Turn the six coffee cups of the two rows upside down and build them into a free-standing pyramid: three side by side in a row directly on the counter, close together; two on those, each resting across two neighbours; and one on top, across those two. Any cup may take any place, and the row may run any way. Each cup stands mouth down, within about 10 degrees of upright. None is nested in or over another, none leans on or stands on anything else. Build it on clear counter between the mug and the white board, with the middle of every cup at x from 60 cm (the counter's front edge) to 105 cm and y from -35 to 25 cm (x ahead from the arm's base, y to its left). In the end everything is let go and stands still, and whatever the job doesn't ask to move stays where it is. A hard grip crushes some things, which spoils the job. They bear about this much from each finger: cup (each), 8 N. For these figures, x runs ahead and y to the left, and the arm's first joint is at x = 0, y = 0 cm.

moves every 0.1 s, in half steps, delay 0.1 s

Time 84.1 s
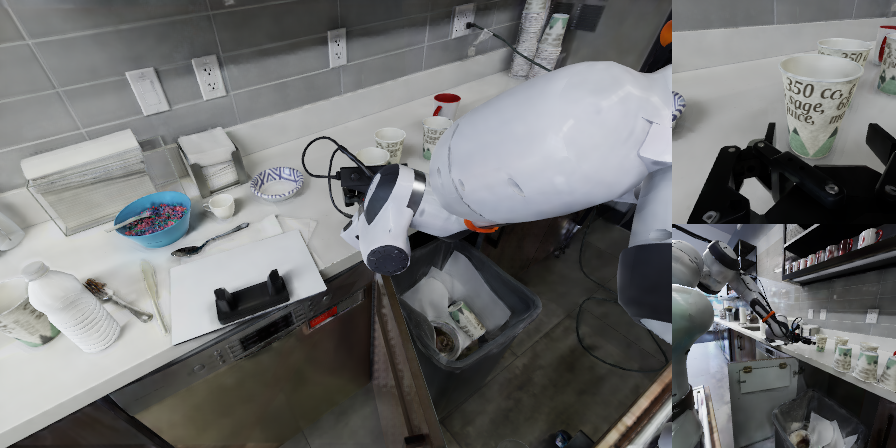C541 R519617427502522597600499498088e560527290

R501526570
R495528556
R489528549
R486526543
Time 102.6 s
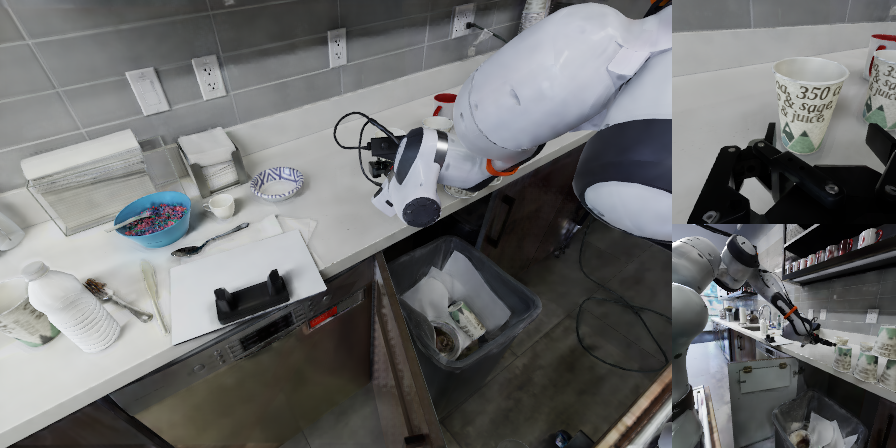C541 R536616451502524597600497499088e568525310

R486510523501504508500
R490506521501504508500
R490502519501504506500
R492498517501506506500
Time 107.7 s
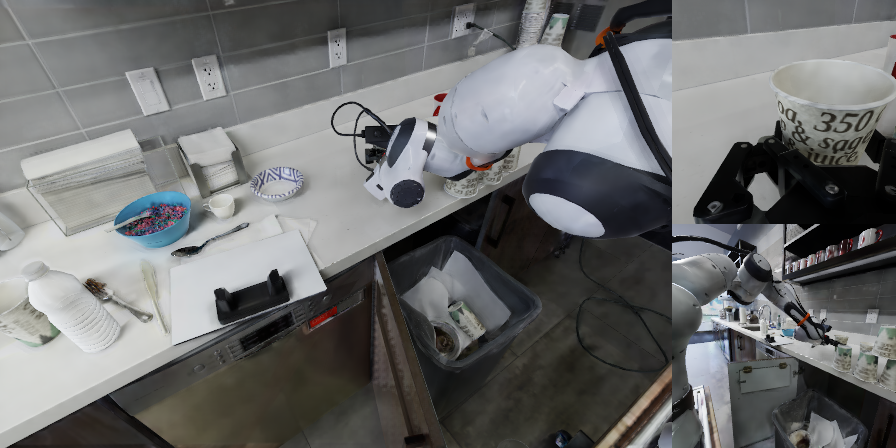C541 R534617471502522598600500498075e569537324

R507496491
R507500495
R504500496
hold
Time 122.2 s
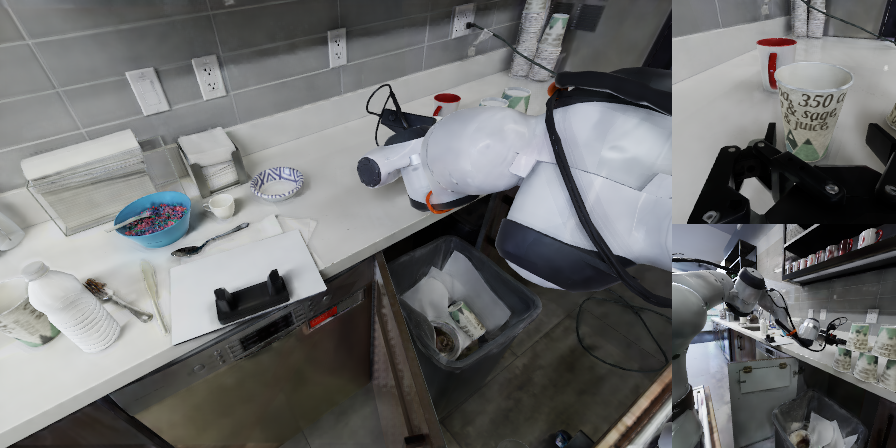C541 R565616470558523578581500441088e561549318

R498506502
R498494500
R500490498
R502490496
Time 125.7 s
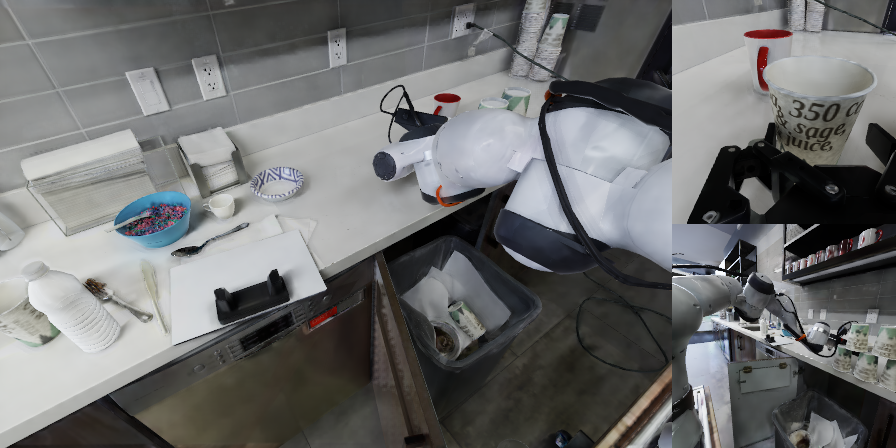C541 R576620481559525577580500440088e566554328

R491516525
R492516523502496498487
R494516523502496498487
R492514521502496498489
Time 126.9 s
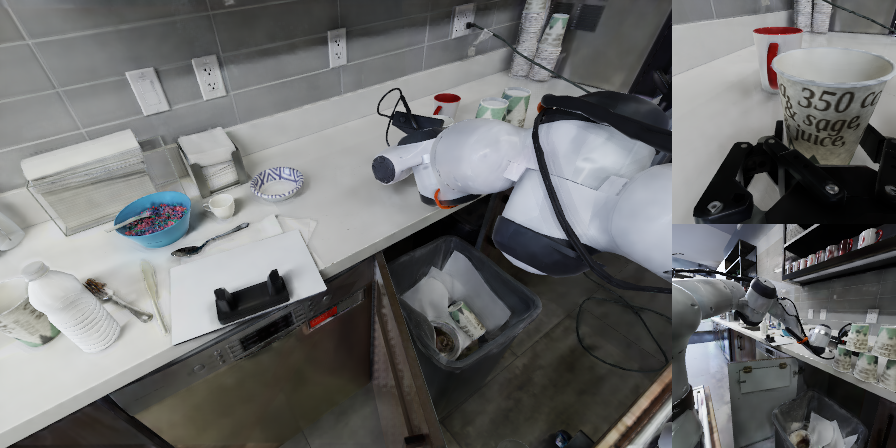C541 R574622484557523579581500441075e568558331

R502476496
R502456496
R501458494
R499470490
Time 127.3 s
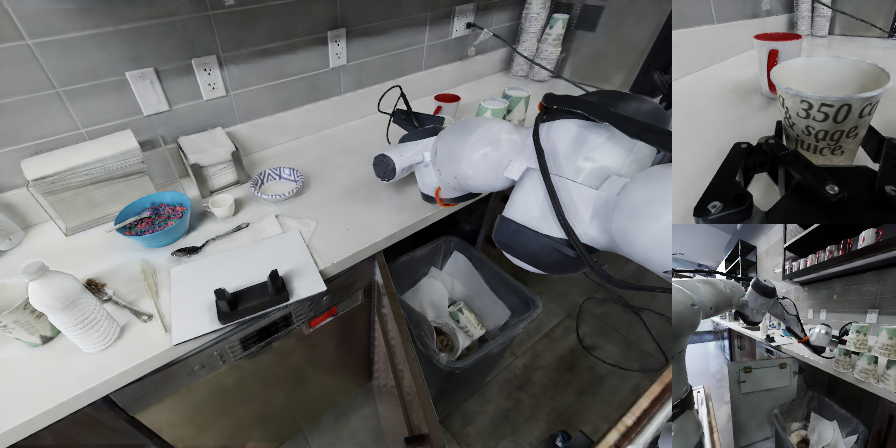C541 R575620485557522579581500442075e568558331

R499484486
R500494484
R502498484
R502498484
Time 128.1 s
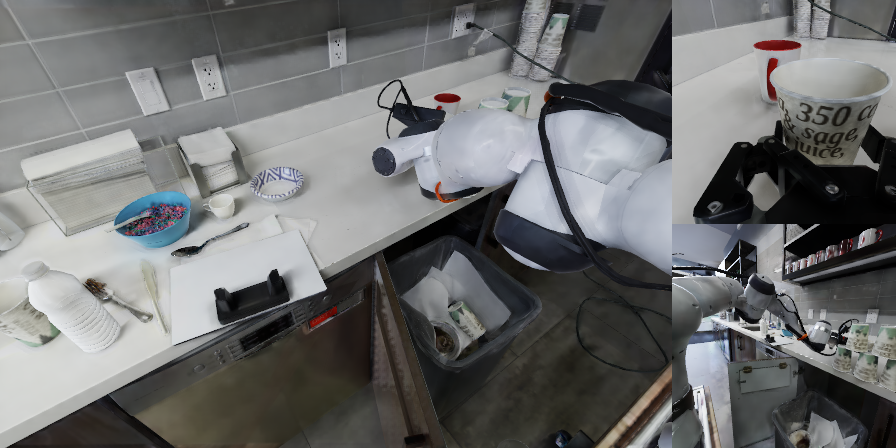C541 R575617484557523579581500441075e567555329

hold
hold
hold
hold
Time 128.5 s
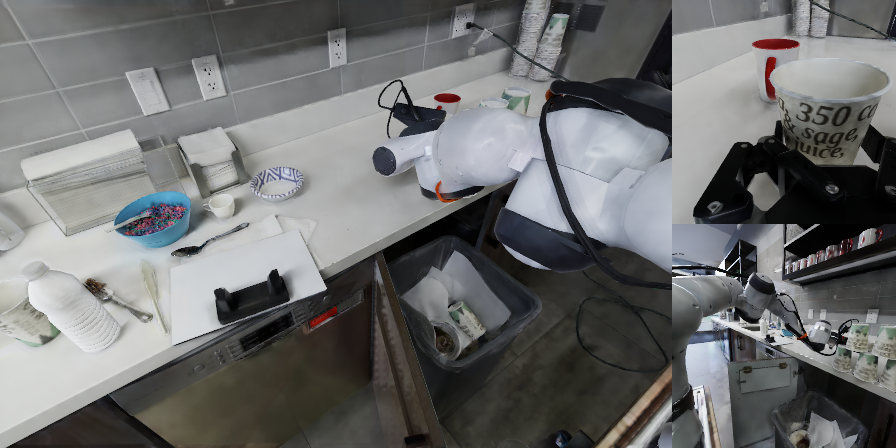C541 R575617483557523579581500441075e567554329

R500498504
R500498504
R500498504
R500498504
R500508504
R500518504
R500524504
R497526506
R497524506
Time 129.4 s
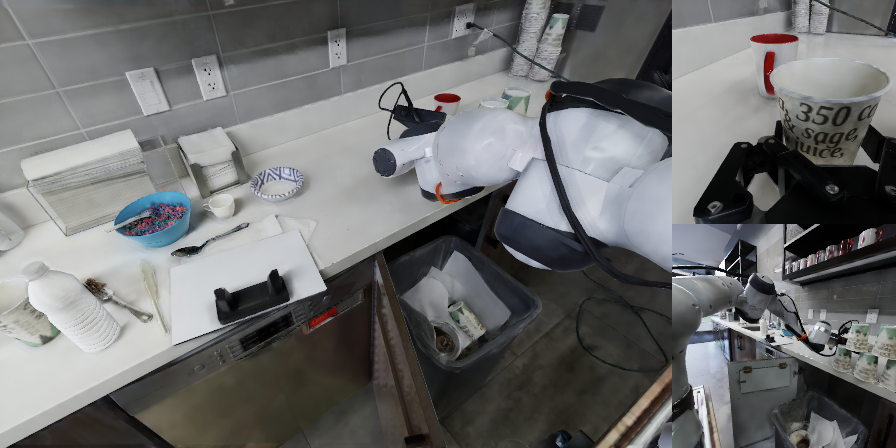C541 R575619483557525578581499441075e567555329

R497522508
R497518510504500498513
R497516510506500499513
R501512514506498499511
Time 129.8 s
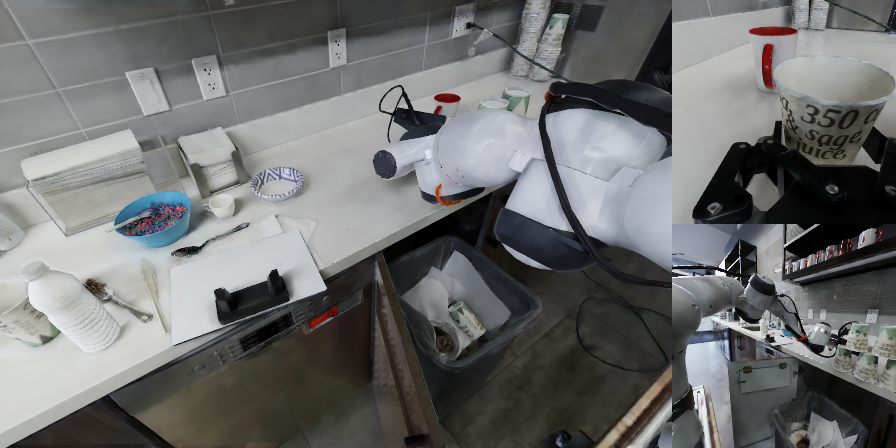C541 R575621482557526578581499441081e567555329

R502510516506498497500
R504508519506498499500
R504508520506498499500
R500506520506498499500
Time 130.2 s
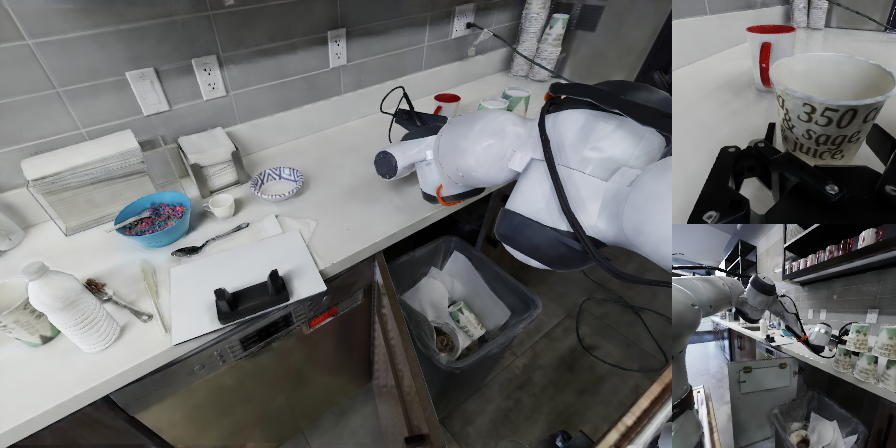C541 R576622483558526577580499440088e568555330

R498506518506498499500
R494508516506498497500
R495508514506498497500
R493508513506498497487
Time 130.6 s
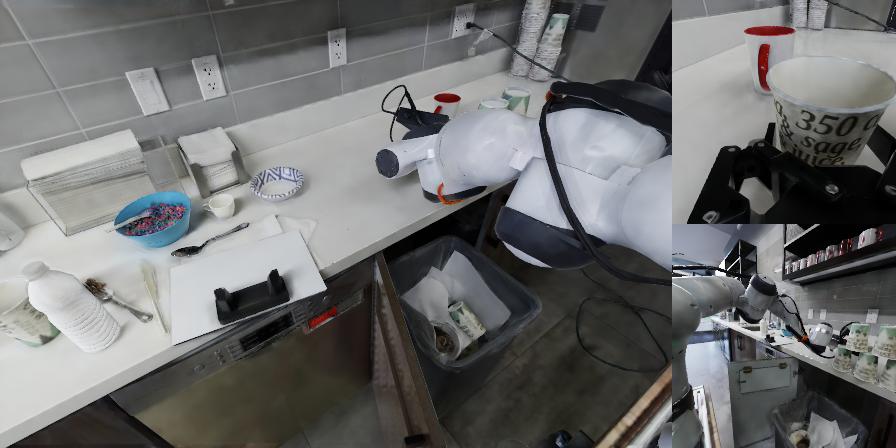C541 R577621484558526577580499440088e568556331

R495508514506498497487
R497506512506498499489
R499502508506500499500
R499498506
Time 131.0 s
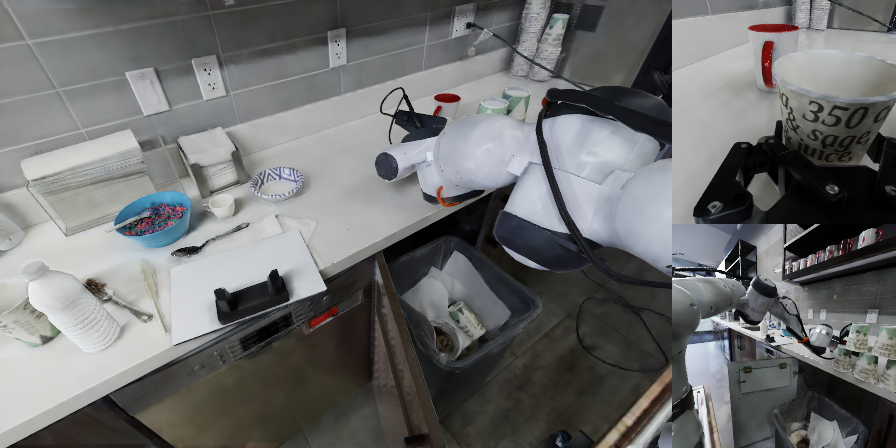C541 R577623485557525578581499441075e568557331

R500494502
R500494500
R502494498
R502496496
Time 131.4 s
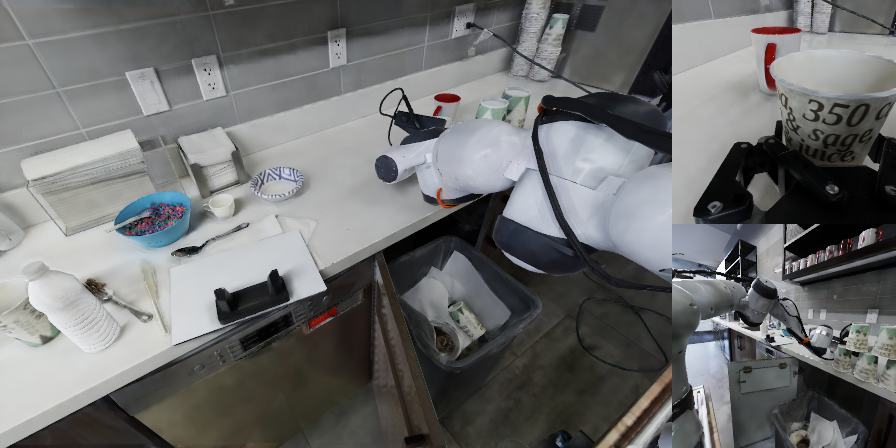C541 R576623486557523579581500442075e568559332

R503498494
R503500494
R501500494
R500500496
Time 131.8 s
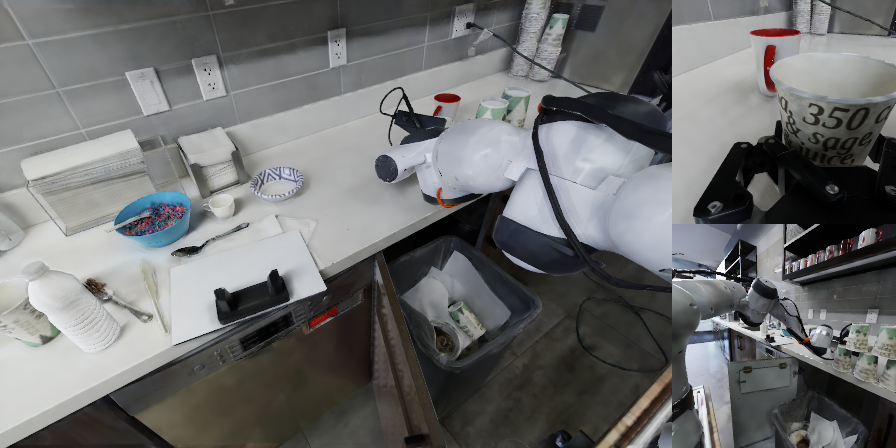C541 R576622486557522579581500441075e568559332

R500500496
R498500496
R498502496
R498502496
R500502496
R500502496
hold
hold
R502502496
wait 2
R502478498
R502454498
R502456496
R502464496
R505478494
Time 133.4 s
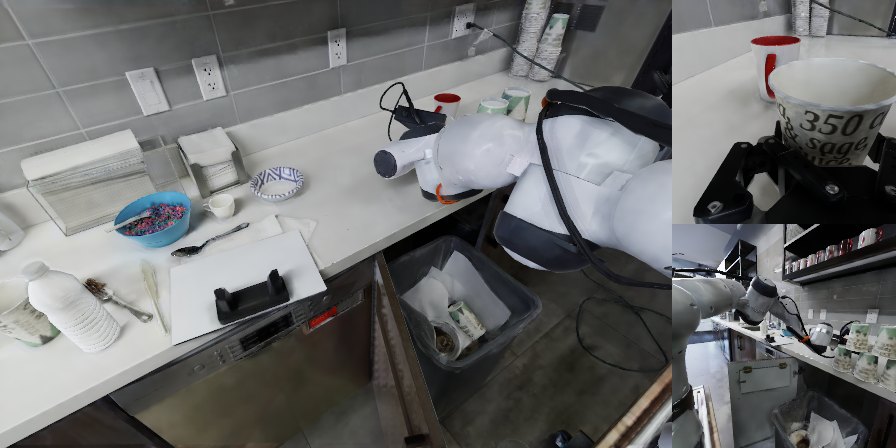C541 R576619486558523579580502441075e568557331

R505490494
R504494496496498496500
R504494498496498496500
R502492500
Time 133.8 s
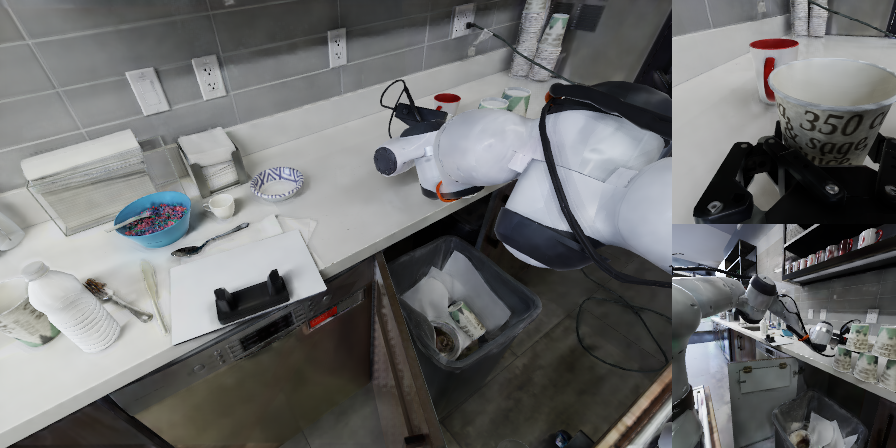C541 R576618485558523578580501440075e568556331

R502492500
R500494502
hold
hold
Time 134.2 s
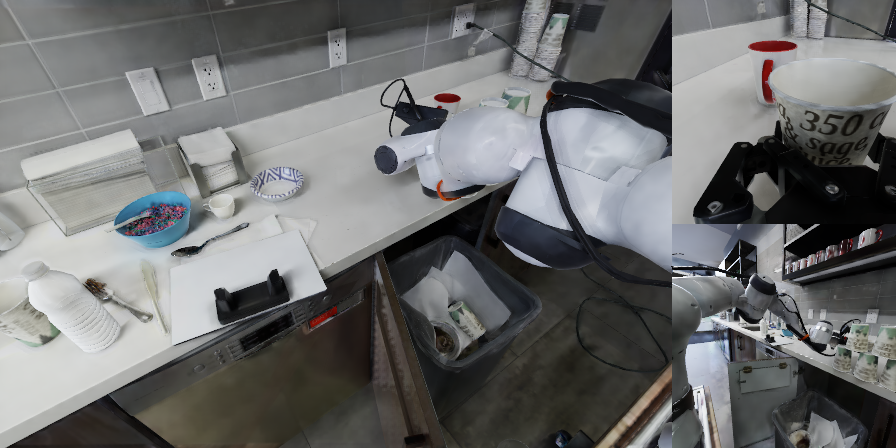C541 R577617485558523578580500440075e568555330

hold
hold
hold
hold
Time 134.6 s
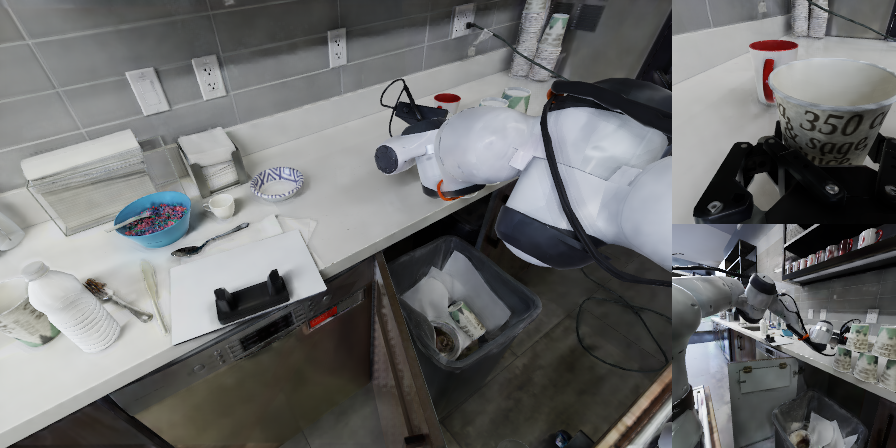C541 R577617485558523578580500441075e568555330

hold
R491476489
R482452476
R472418461500498498500
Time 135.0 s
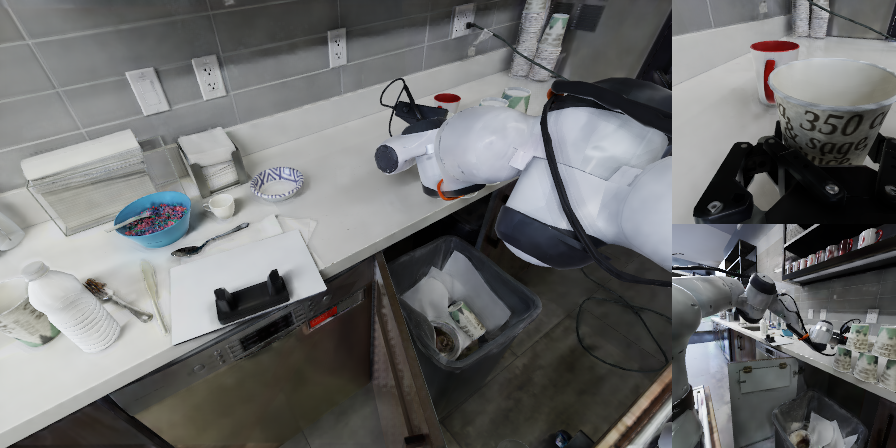C541 R576616485557523579581500441075e567554329

R465396446498496496500
R466380436498488484500
R471376431495480473500
R479376428495474467500e485402404
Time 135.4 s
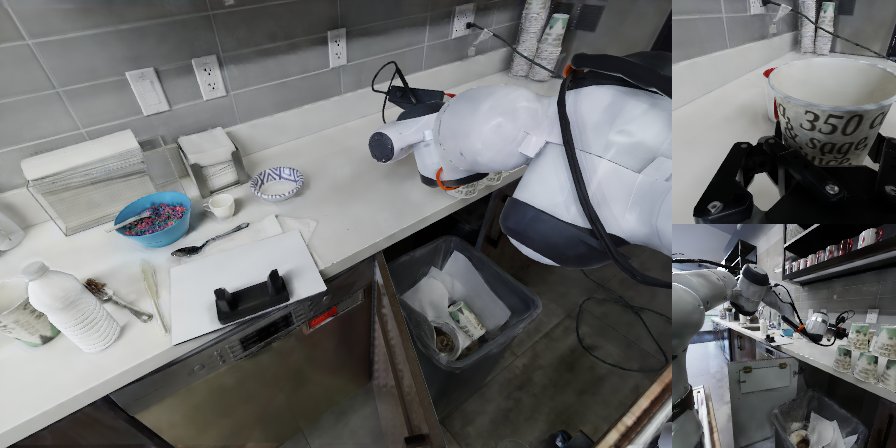C541 R570600480555519582584496445075e564545322

R485380426496472463500
R495380425498470464500
R499378424500472464500
R512376423501472466500
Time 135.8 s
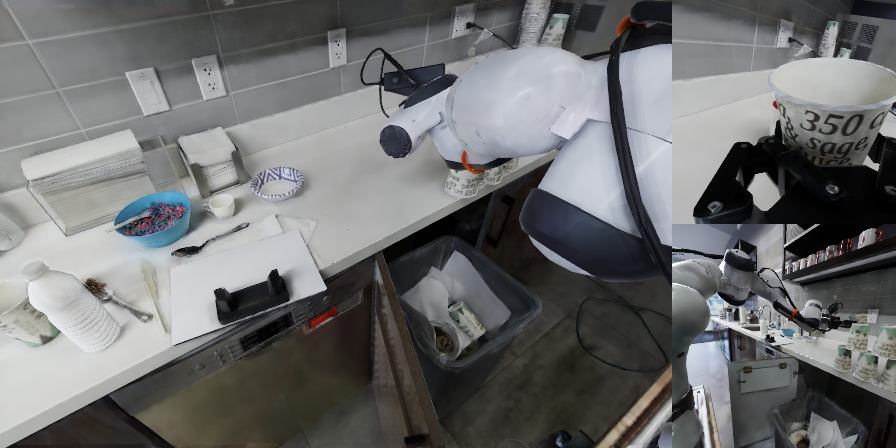C541 R566580471544509590588477459075e562534308

R518374421505472466500e498448397
R534378421509474467500
R548382422511474467500
R557402431513476471500
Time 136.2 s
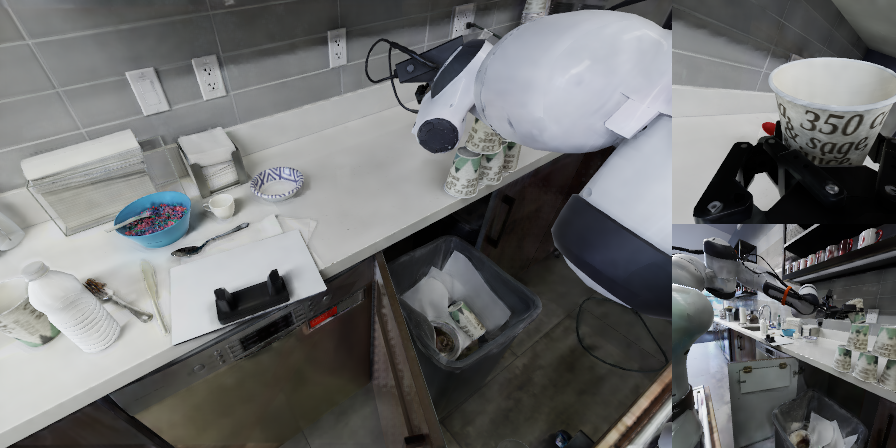C541 R570563460530501595587458473075e561527294

R558416441514478475500
R551428453516480477500
R550440461518478478500
R549444467522476476500
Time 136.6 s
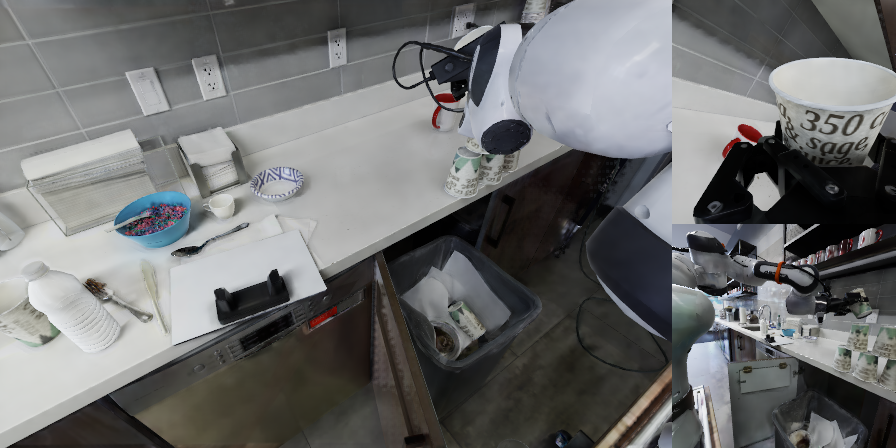C541 R584555450521495598581445480075e561524284

R532452477520478482500
R524456482522474482500e536450481
R517456486524472478500e529460489
R501456492518484441500
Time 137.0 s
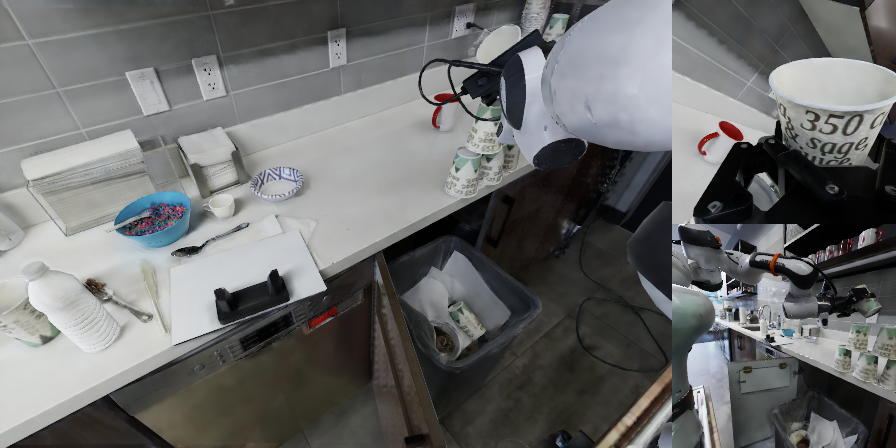C541 R594554446512487598573434483075e563521280

R486458499511498407500
R467452505508510376500
R459446510508514358500
R459448512507518348500e420662494
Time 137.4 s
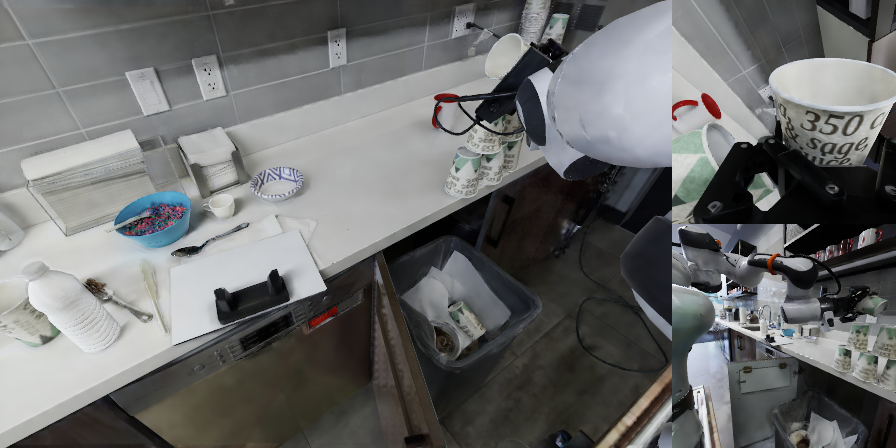C541 R599555443507485599539409484075e561525279

R458450516507520344500e428674501
R458454520507520344500
R456456522505522344500
R453458524506522342500e464668521
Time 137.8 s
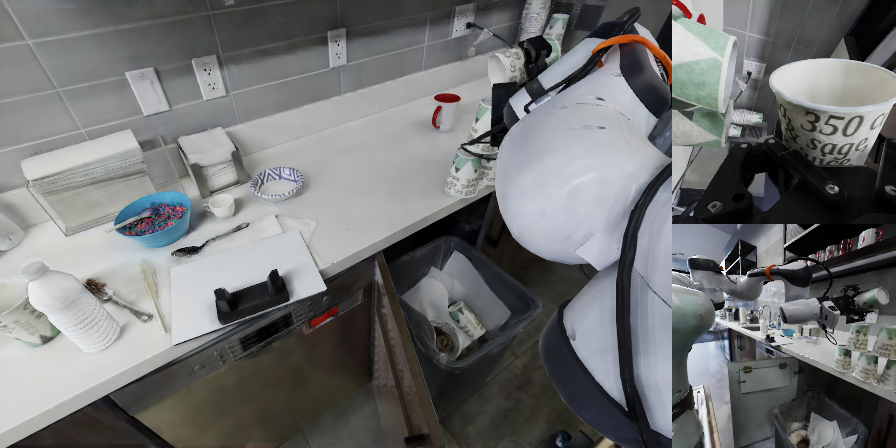C541 R600553442506483598465407487075e553543277

R451462525504522342500e476662524
R449468525504522342500
R449470525502522341500
R465480547503514386500e498570544
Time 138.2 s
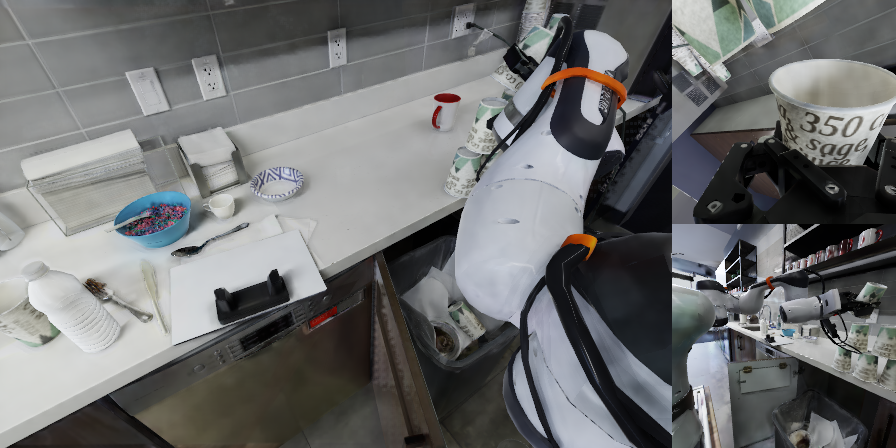C541 R600551442507482598410457498075e549561279

R481492566503504428500e502522560
R483496567504498462500
R481506568504494480500
R474514564505490488500e505462549
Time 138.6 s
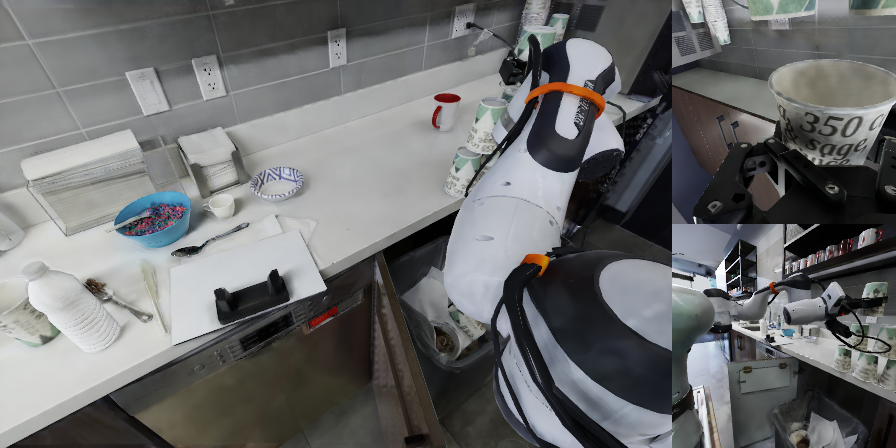C541 R604552445508480598400492506075e548568283

R464520557505488492500e506452539
R461518550505488494500
R459510544504488498500
R456504540504488498500e508426521
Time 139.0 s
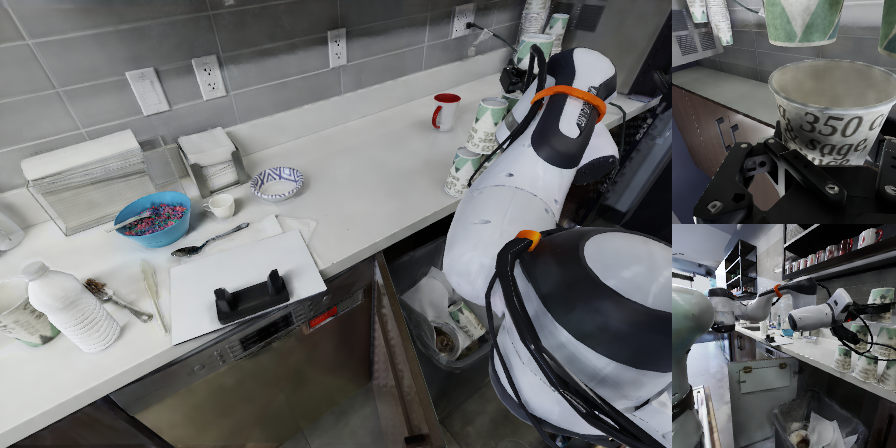C541 R607557449507480598400496507075e549567288

R454502538504488498500e508420519
R456502536504490500500
R459494532506490501500
R459492532506490501500e510432517
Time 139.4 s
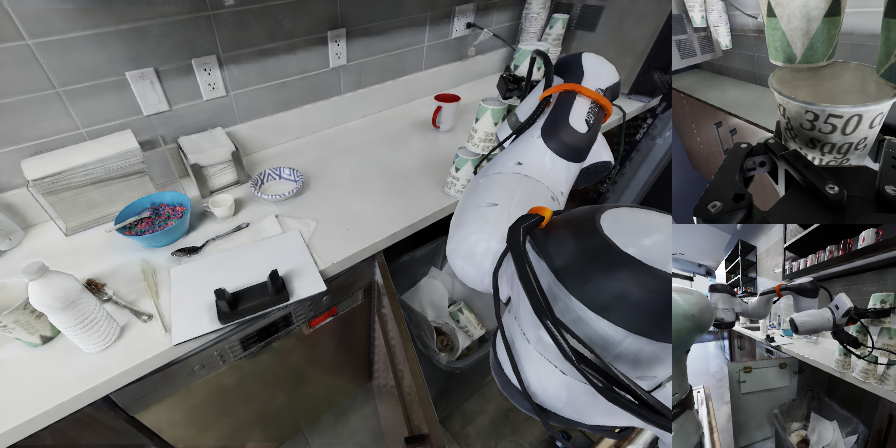C541 R606561450507481598400497506075e549562289

R459498530506490501500e510440517
R461498530506490501500
R461498528504490500500
R461498526504490498500
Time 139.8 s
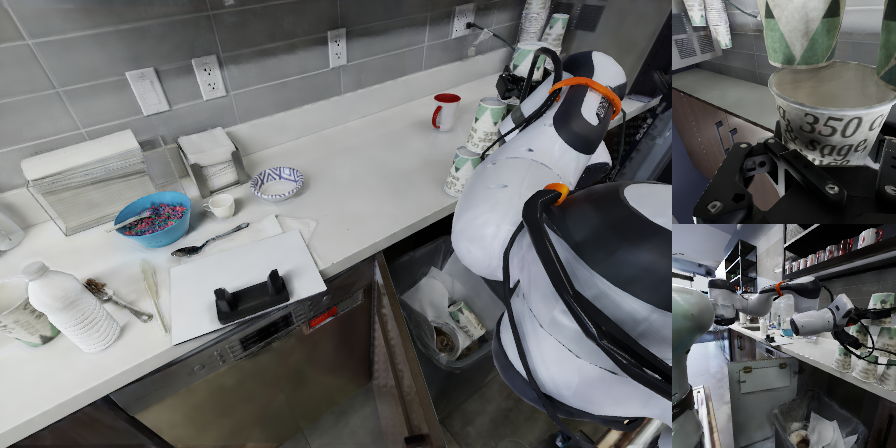C541 R606561451507480598400496506075e550558289

R461498526504490498500
R461498526504490498500
R461498526504490498500
R466498523504492500500
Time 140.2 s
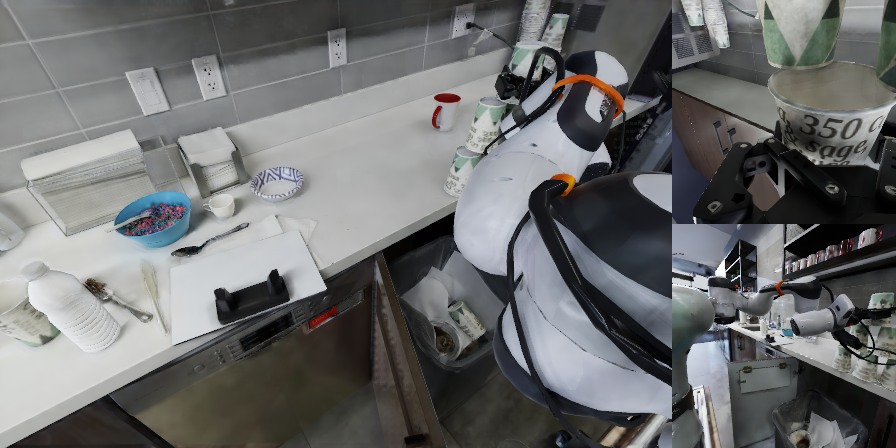C541 R605561451505479598400497505075e550556289

R472500519502494500500
R479502514
R487504507
R494506501
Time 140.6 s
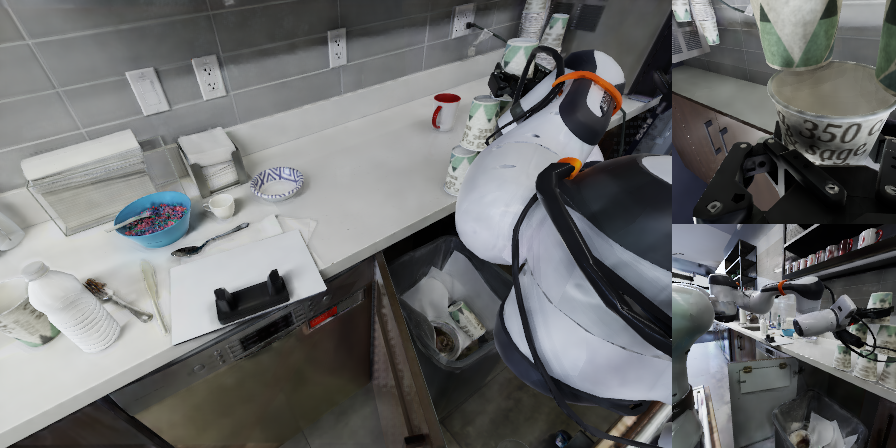C541 R602560454502478597400496501075e550554291

R498506498
R502508496
R502508496
R502506496
R502506496
R502506496
R502506496
R502506496
R502506496
R502506496
R505506494
R507506493
R509506493e502488496
R511506491e503486494
R513506489
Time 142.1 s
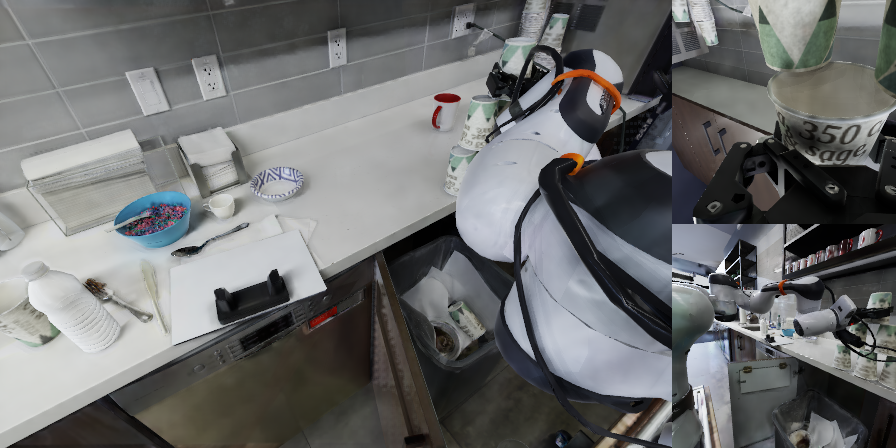C541 R601560454502478597400497501075e551553291

R513506487
R513506487
R513506487
R514506485
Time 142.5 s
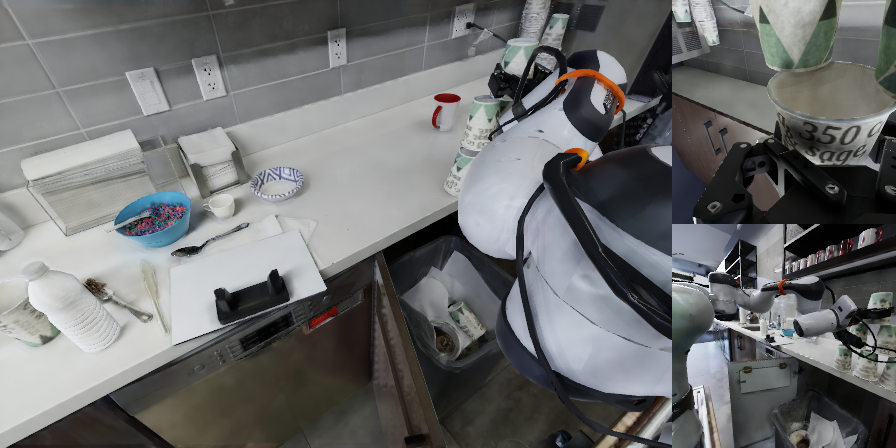C541 R602560454502478597400497501075e551552291

R514506485
R512504485e503480490
R512504485e503478490
R512504485
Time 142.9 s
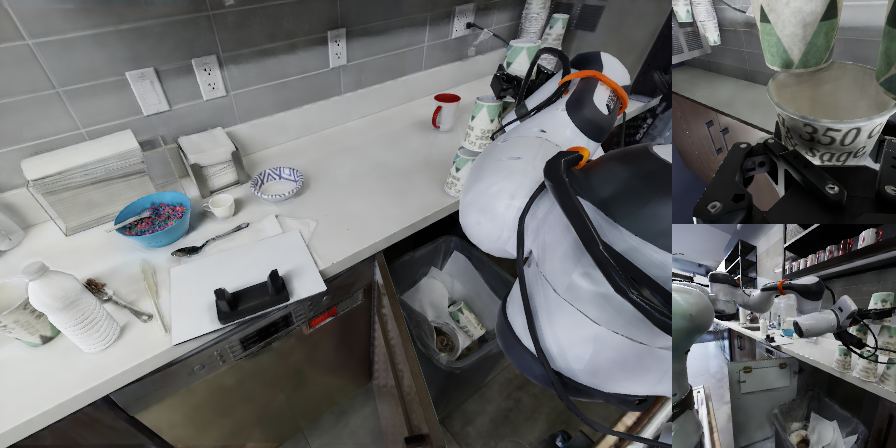C541 R604560454502478597400497501075e551552291

R512504483
R510504483
R510504485
R510504485
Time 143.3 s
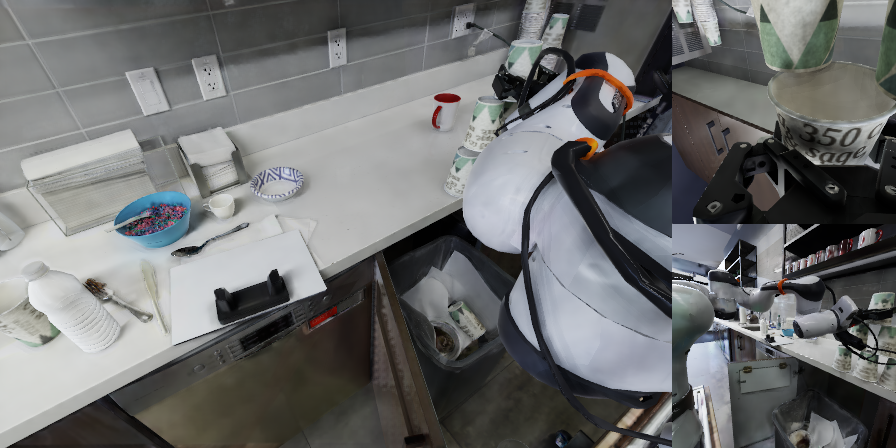C541 R604561453502478597400496501075e551551291

R508502485
R508502485e501484488
R508502485
R505502486
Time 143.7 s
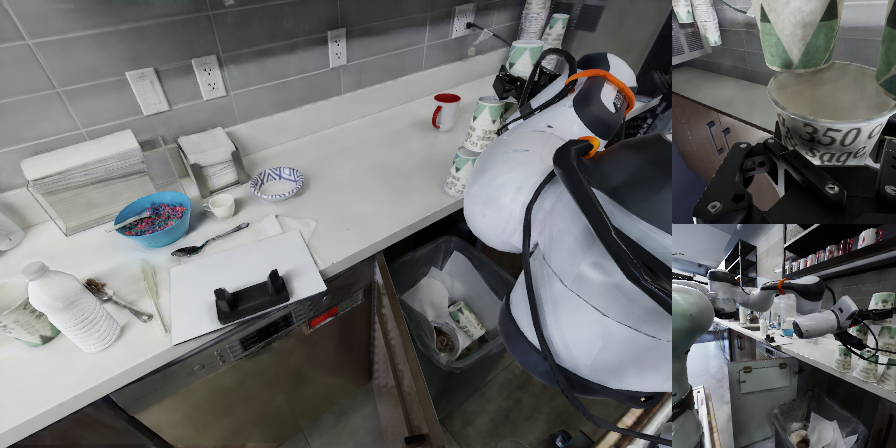C541 R605561453502478597400496501075e551550291

R503500490
R501500494
hold
hold
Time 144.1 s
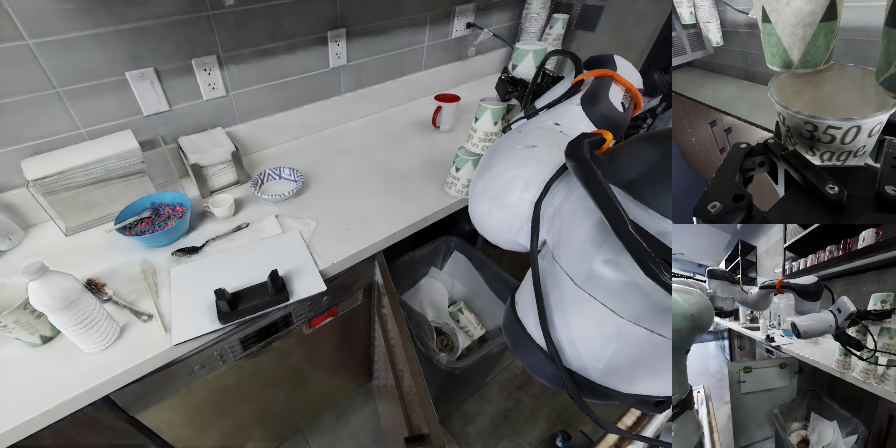C541 R605561451502478597400496502075e551548290

hold
hold
hold
hold
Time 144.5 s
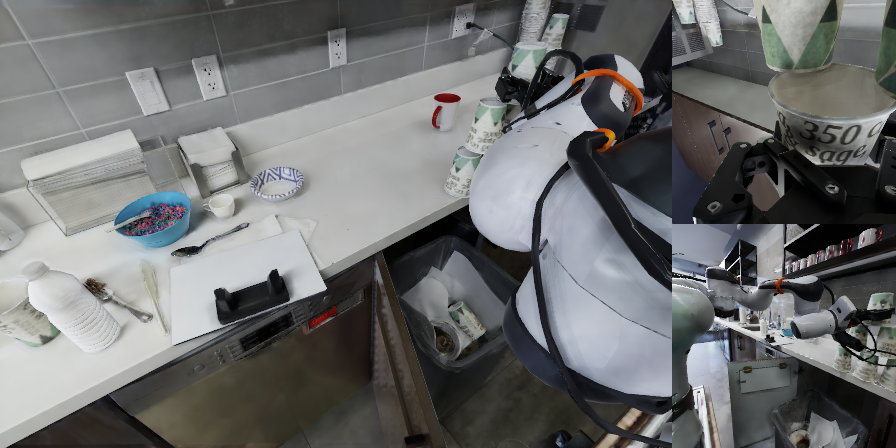C541 R605561451502478598400497501075e551548289

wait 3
R502496502
R502494502
R502492502
R502490502
R502486502
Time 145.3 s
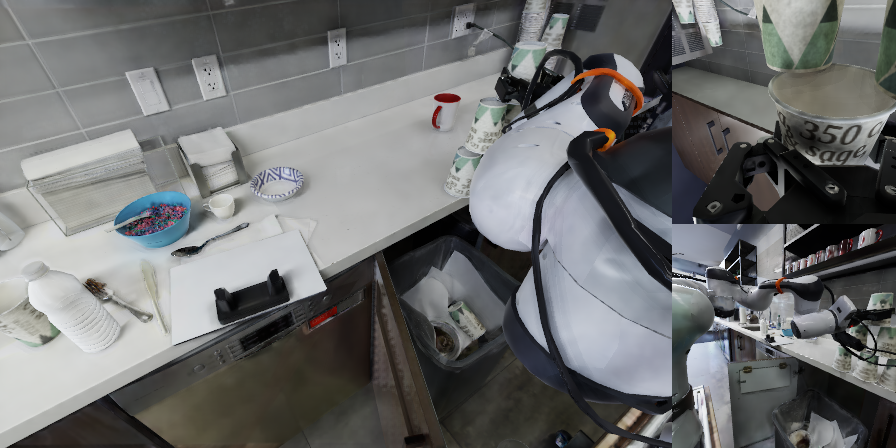C541 R605561451502478598400497501075e551548289

R502484502
R502482502e506482501
R502480502e506478501
R502480500
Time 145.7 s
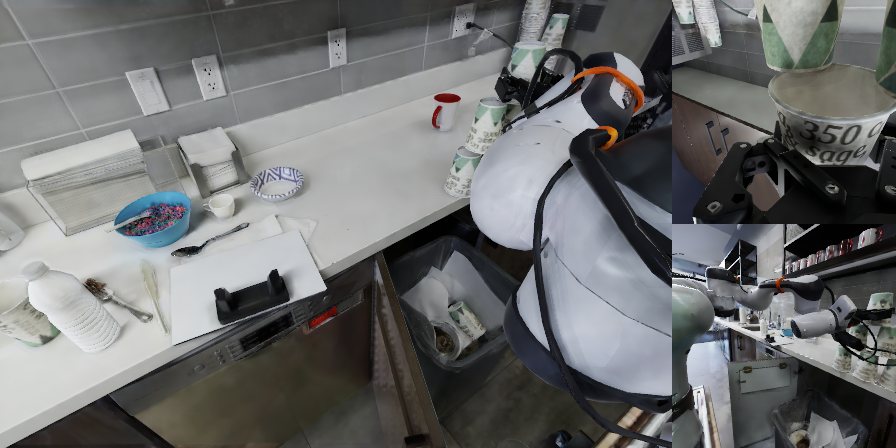C541 R605561451501479598400498501075e552548289

R502480500
R502480500
R502480500
R502480500
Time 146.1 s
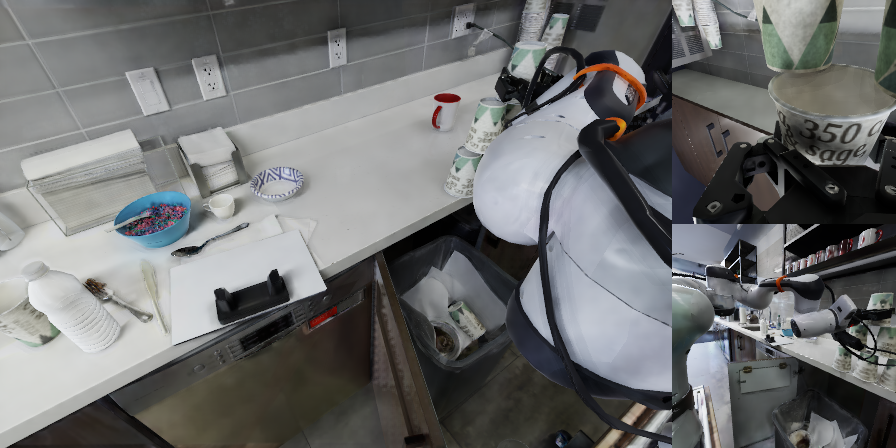C541 R605561451501480598400497501075e552546290

R502480500
R502480500
R500484500
R498490500
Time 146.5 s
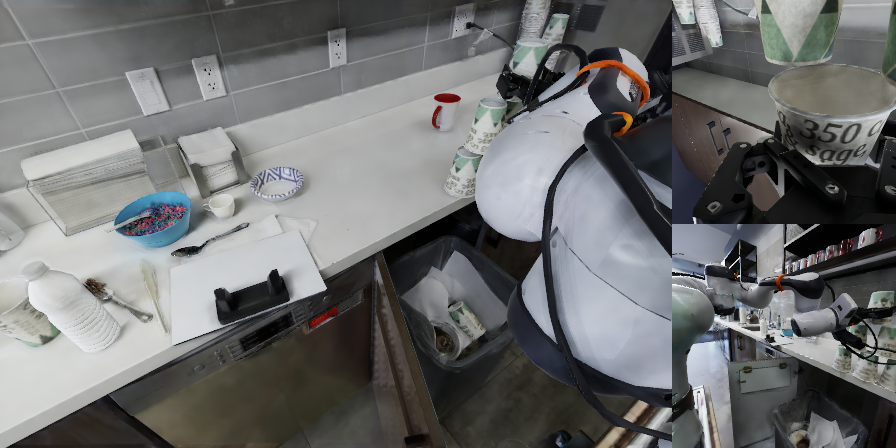C541 R606560451502479598400497501075e552545290

R496496500
hold
hold
hold
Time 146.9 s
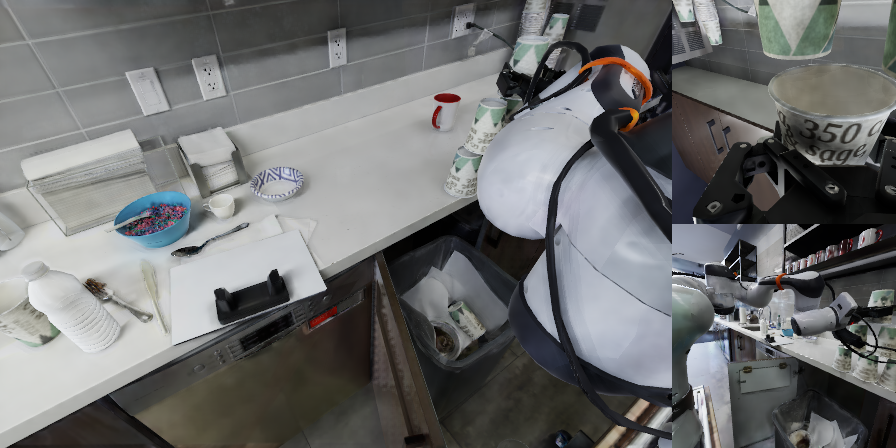C541 R605559451502478598400497501075e552545289

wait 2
R500500504
R497500506
R493500509
R491500513
R488502517
R490502519
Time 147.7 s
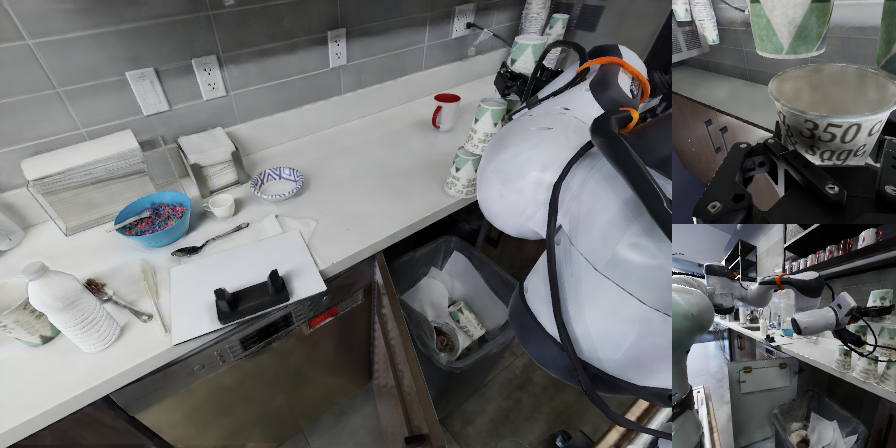C541 R604558452501478598400497500075e552545289

R496504516e505494515
R498508518e504494517
R500510520
R500510522498504504500
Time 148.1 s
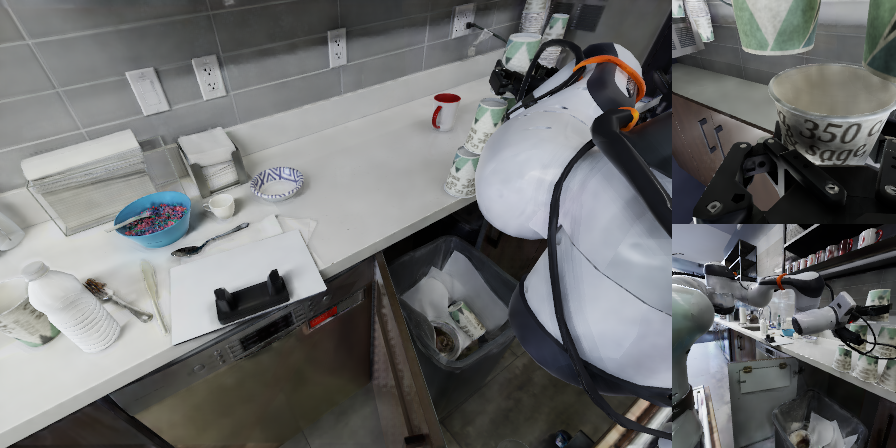C541 R601557452500477597400498499075e552545289

R502512522498504504500
R506512519498506504500
R509512515498506504500
R509514513498506502500
